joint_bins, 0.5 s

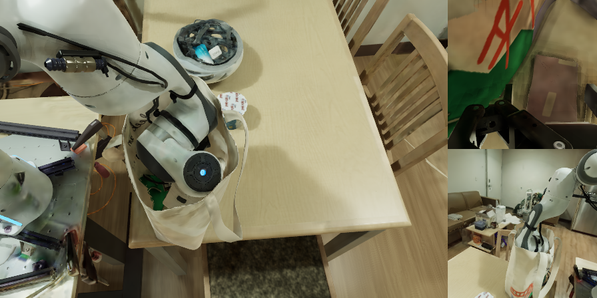R joints -6 32 8 -139 44 155 35, 394 55 23, -17 36 -92, 96 26 -8, 80. Camera 479 -295 852, 2 47 -88, 100 -6 -1

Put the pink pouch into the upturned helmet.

127 128 129 128 127 129 129 231
